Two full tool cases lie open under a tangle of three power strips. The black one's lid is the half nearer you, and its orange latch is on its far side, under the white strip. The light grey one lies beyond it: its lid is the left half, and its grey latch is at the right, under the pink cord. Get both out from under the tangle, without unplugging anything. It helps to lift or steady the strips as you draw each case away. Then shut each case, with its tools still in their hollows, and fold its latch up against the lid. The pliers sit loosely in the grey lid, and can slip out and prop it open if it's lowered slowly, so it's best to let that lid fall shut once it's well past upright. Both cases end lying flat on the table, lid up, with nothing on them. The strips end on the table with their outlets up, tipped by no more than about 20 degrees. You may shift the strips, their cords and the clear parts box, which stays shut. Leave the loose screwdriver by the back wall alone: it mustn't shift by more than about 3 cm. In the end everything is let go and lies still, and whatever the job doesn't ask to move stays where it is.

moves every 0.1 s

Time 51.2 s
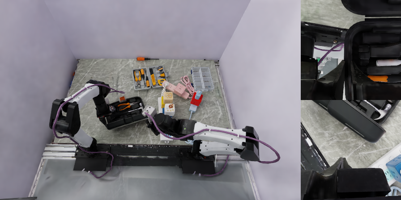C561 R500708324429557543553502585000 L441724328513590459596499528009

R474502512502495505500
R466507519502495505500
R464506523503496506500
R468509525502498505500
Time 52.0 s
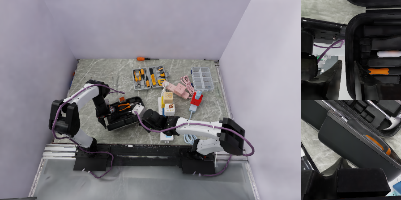C561 R490721330431562537548502588000 L441723326514589457596498528021

R490482510504501507500 L498505506503499503500
R491483511504501507500 L497508509504499504500
R491483511504501507500 L497509510504499504500
R492485511503501506500 L497509510504499504500
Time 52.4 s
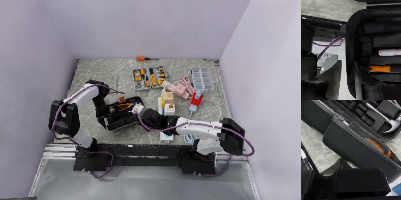C561 R489719331429560537548502588000 L442722325515589456596497528021

R494488508503501505500 L496501523504498502500
R497493504502501503500 L495493535504497500500
R499498501 L496487541503496498500
R500498504500500499500 L502487540505495494510
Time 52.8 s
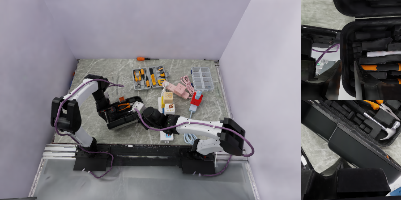C561 R487716333427556539548502588000 L442720337517592465595494530023

R498496508499499498500 L508487532505495492510
R497494511 L513488526505495490507
R496496513499498497500 L518487530507494488510
R498502510498498495500 L521488534508493487510
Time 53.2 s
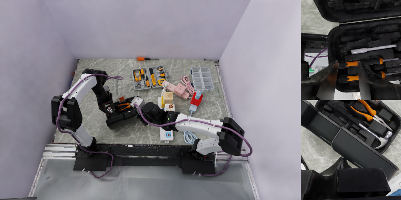C561 R484710338425552541549502587000 L446715346525593474593484533036

R500508507497497494500 L520491534508493488507
R499508509496498494500 L520491535509493489510
R499507512496498495500 L519490535510493489509
R497508515496498495500 L514494527507494491507
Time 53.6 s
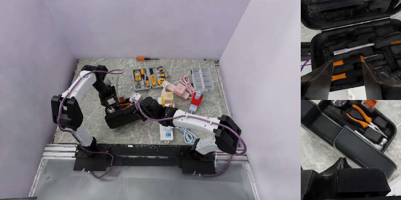C561 R482708344425551541549502587000 L452711355535592485589472535049

R497509516497498495500 L509498519504496494500
R502519512494498490500 L505502511500497496500
R508528508491499486500 L503503507499498497500
R518516496491499487500 L500506515498497492500
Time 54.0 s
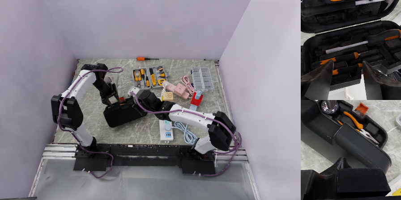C561 R481708352427554542550500586000 L453711357538592488588468536049

R527503485491499488500 L498509523496496486500
R531491478492498491500 L496511528495496483500
R532476478494499494514 L496512529497497480500
R533469480496501496506 L498510526499498478500
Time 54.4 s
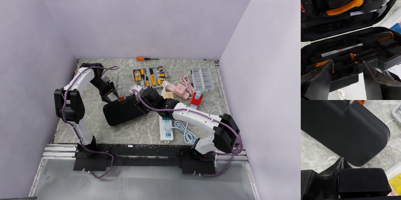C561 R487701350429557542551501586005 L451715365550585485580461545049

R534473481496502496505 L500507523501498478500
R540481483495506495505 L499507526504497477500
R546489485494510494511 L499509528506496477500
R547494487494512494509 L499509528507496478500
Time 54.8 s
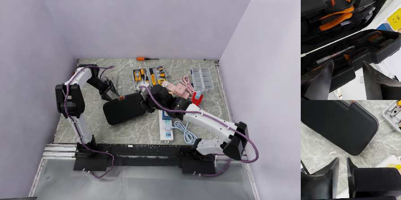C561 R495689347428553545554500584014 L450719373565576489570447548049

R552500489494516493519 L498511526510495479500
R555505490493518493519 L497511524513495481500
R554511491493518493514 L497510519513496483500
R556515492492519493520 L497512510514498485500
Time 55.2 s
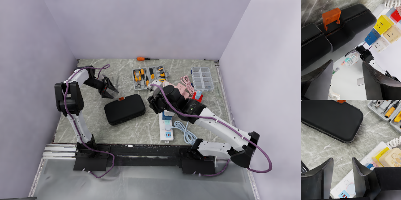C561 R507682345434551555564500576034 L448722381575566501559433546049

R557520491492520492519 L496515505515499488500
R554527491490519491514 L496516502515500490500
R555530490490519490520 L494513501517502493500
R555532490489519490519 L495508500520504495500
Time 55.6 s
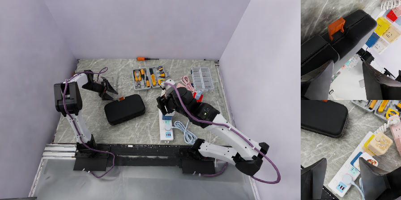C561 R520679344443549565576501565062 L447728381579561508553425540049

R552533490489518490515 L496506498519505496500
R547529491490516492520 L496504500519505497500
R540528492491514493519 L496499504518506498500
R534528493491512493514 L496497506518506498500
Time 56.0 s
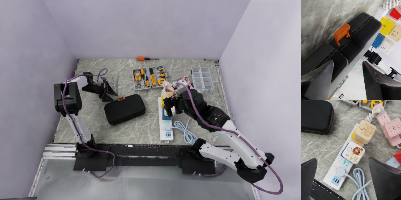C561 R531677343451548573584502555088 L446732381580559511554421529049

R528528494491510493500 L497497505516505498500
R524529494491509493500 L497497505514504498500
R521528494491508493500 L497497505512504498500
R517528493491506493500 L498497503509503498500
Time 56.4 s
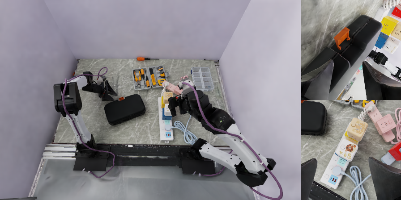C561 R536676343455547576587502549088 L445732383580558513555419521049

R513530494490505493500 L498499503509503498500
R510529494490504493500 L497500505509503498500
R508530494490504493500 L496502507510503498500
R507529494490503493500 L496502507509503498500
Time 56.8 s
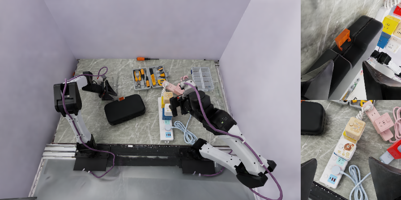C561 R537676343457547577588502548088 L445732384580558514556419516049

R507529494490503493500 L496502507508503497500
R506527494491502494500 L497501505506502497500
R505521495493502495500 L498501505505502497500
R503511497497501497500 L498500504504501497500
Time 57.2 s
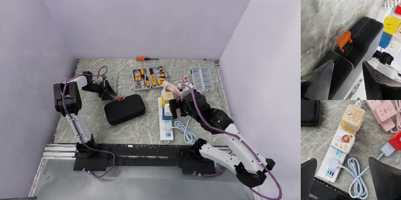C561 R539683342461555574589502546088 L444733384580558515556418513049

R502502499 L499500504504501497500
L499500503504501497500
R500498500 L499500502503501498500
R499498500
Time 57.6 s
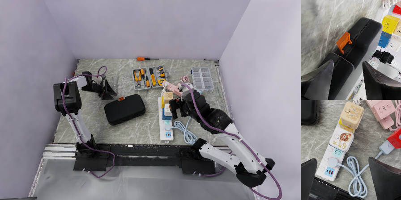C561 R539684341462556574589501545088 L444733385582555516554416510049

R499498500
R499498500
R499498500
R499498500
R498499500
R498499500
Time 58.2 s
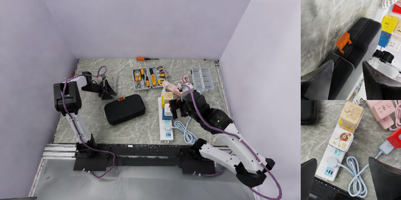C561 R539684341462556574589501545088 L444733385582554516554416509049

R499499501 L504511503501495501500
L509521506502490501500
L514526503500490500500
L517523499497492500500
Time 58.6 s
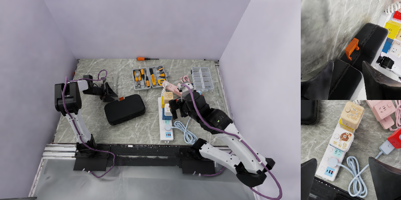C561 R539684341462556574589501545088 L446739385582554521552416513049

L519509507500496501500
L520503510501497502500
R499499500 L521504503498499502500
R499499500 L521506497494499502500
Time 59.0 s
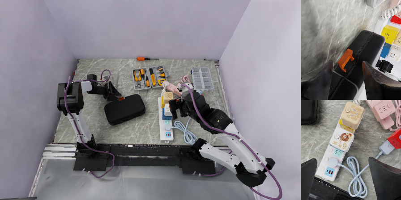C561 R539684341462556574589501545088 L452739388582552523551415511049

L515498494494499503500
L509490495495498503500
L504484496498497504500
L503477497500497504500
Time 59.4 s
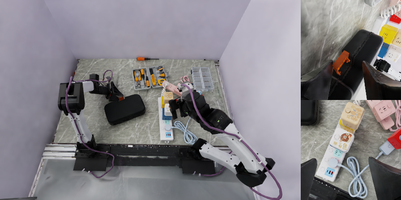C561 R539683341462556574589501545088 L454739387582553521551415514049

L504477496501498504500
L505480493501499503500
L506485490
L507489487
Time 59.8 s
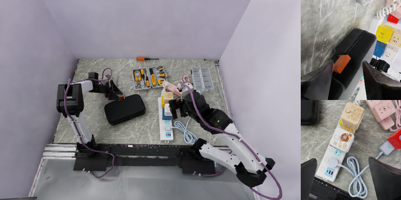C561 R539683341462556574589501545088 L454734387582553522552415512049

L506492487499499503500
L506494488498499503500
L505496490498499503500
L504497491498499503500
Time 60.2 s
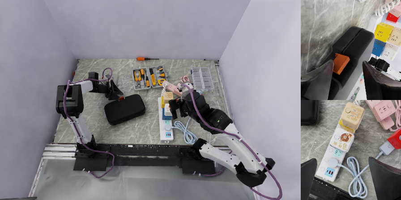C561 R539683341462556574589501545088 L455733386582553522551415512049

L503498492498499503500
L503498492498499503500
L503498492498499502500
L503498493
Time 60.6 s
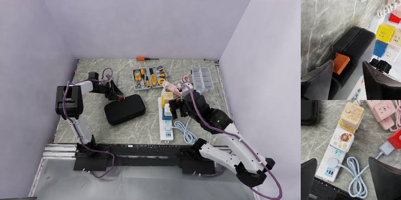C561 R539683341462556574589501545088 L455733386580555523554417512049

L503498494
L503498497
L502498497
L502498498
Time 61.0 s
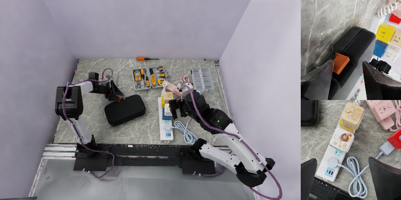C561 R539683341462556574589501545088 L455733385580556523554417513049

L502498498
L502498498
L501498499
L501498499
L501499499
L501499499
L501498499
L501498499
hold
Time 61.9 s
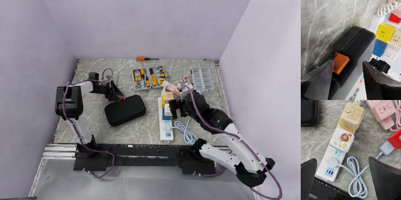C561 R539683341462556574589501545088 L455733384580556523554417514049

hold
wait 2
L493497514502498503500
L487495528502496507500
L483494534502495508500
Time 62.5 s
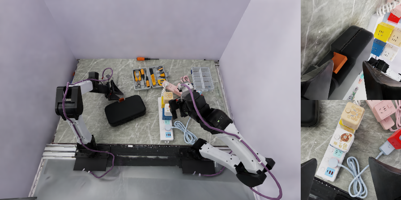C561 R539683341462556574589501545088 L455730386580556523554417514050

L486491537506493515492
L489497532508490521492
L492502526509487526487
L494494527513486530492
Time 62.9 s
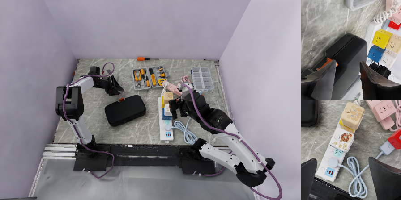C561 R539683341462556574589501545088 L457726391574562527562422512038

L493487532518485531489
L490488536520483532494
L488494539520482532493
L487498540521481532500
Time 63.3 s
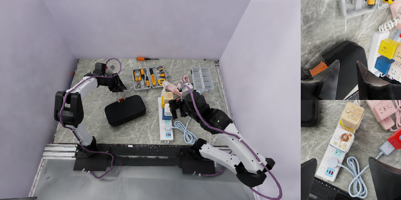C561 R539683341462556574589501545088 L461722393558572538577436505028

L486498542522481531500
L486496543523480531500
L486496543524480530500
L486496543524479530500
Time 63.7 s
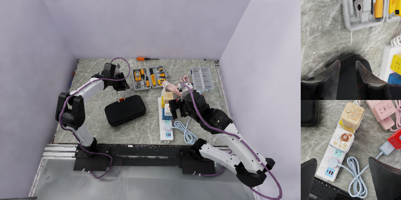C561 R539683341462556574589501545088 L465723396539577551589454502027

L487495543525479529500
L487494543526479528500
L488495544526479528500
L488498544526478527500
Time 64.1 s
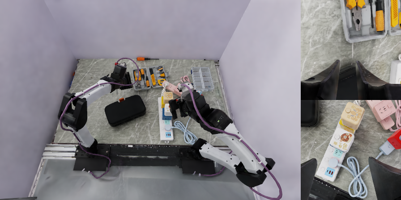C561 R539683341462556574589501545088 L470722400521572566596472501027

L490505545525478527500
L491509546526478527500
L491510541522481523500
L489506536519484519500
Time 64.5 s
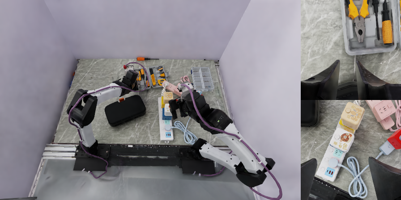C561 R539683341462556574589501545088 L474729404503566575599490504027

L487501532517486514500
L487497530515487511500
L489497528514488510500
L490498525512489509500
